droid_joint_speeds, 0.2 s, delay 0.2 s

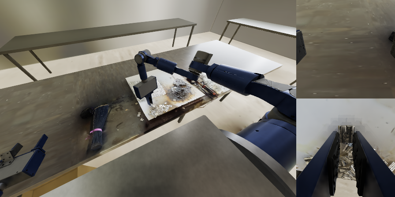R joints -16 83 25 -48 69 113 19, 481 -217 59, -29 -9 -95, 32 -95 -1, 12. L joints -71 -12 166 -153 76 83 -104, 450 398 135, 93 0 -36, -1 -100 -1, 86. Torso joints 557. Base. Head -25 50. Camera 114 -28 594, 58 -28 -76, -42 -91 0

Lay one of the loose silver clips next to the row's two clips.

[0.05, -0.08, -0.08, -0.20, -0.04, -0.10, -0.54, 0.92, 0.00, 0.00, 0.00, 0.00, 0.00, 0.00, 0.00, 0.00, 0.000, 0.000, 0.000, 0.00, 0.00, 0.00]
